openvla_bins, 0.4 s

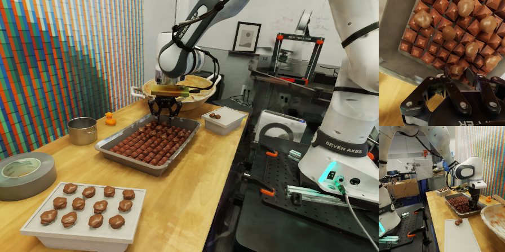R -106 -18 875, -10 90 43, -98 -2 -19, 38. Camera 417, 11 -89 -44

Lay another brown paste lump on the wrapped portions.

140 104 115 129 118 124 115
